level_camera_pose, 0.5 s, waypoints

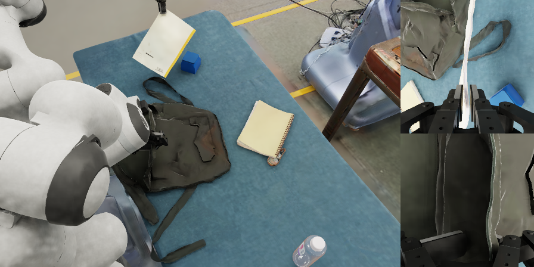R -151 937 549, 28 96 10, 95 -29 12, 0. L -133 755 1011, 10 84 -53, -37 53 76, 8. Camera 1048, 0 84 54, 100 0 0
R462734387528596510595471512000 L467689503510584447463553576008

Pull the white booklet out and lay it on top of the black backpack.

R463734389528595512595470513054 L467689503510584446463553576000
